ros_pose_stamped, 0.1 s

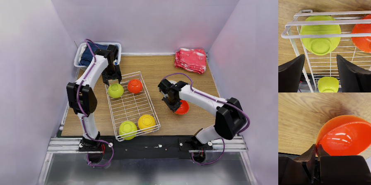R 200 -183 73, 12 -11 -99, 50 -85 16, 6. L 366 204 146, 17 4 -98, 23 -97 1, 64. Camera -112 45 855, 49 -1 -87, -1 -100 0
right_pose: {position: {x: 0.2005, y: -0.1831, z: 0.0731}, orientation: {x: 0.962, y: 0.262, z: 0.044, w: 0.069}}
right_gripper: {position: 0.0056}
left_pose: {position: {x: 0.3663, y: 0.2042, z: 0.1460}, orientation: {x: -0.989, y: -0.117, z: -0.087, w: 0.007}}
left_gripper: {position: 0.0640}

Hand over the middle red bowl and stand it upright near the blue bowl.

right_pose: {position: {x: 0.2061, y: -0.1788, z: 0.0595}, orientation: {x: 0.961, y: 0.261, z: 0.063, w: 0.064}}
right_gripper: {position: 0.0000}
left_pose: {position: {x: 0.3741, y: 0.2023, z: 0.1321}, orientation: {x: -0.988, y: -0.117, z: -0.101, w: 0.004}}
left_gripper: {position: 0.0646}
